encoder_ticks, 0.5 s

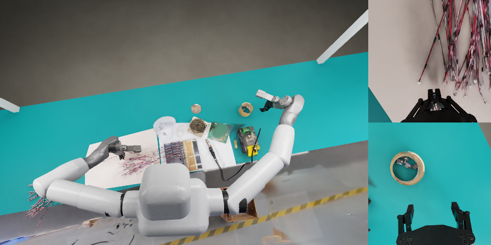R joints 83 53 -102 -25 29 -7 60, 566 -578 165, 43 10 -89, 81 -47 34, 71. L joints -105 75 140 -117 -16 45 -45, 279 366 40, 0 9 -100, -99 -13 -1, 5. Camera 55 -49 1254, 34 0 -94, -3 -100 -1
2990,2653,889,1763,2381,1966,2725,71,859,2903,3646,721,1863,2557,1531,5

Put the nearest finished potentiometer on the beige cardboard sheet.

2990,2653,889,1763,2381,1966,2725,72,976,2902,3555,745,1877,2552,1544,0
